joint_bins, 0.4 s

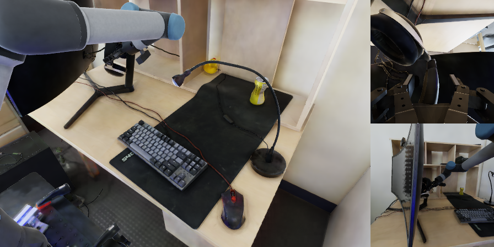R joints -180 -48 63 -68 -37 52, 656 325 231, -36 80 -49, -93 -37 8, 50. Camera 92 -468 639, 61 44 -66, 56 -83 -3

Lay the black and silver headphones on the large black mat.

128 128 128 128 128 128 21
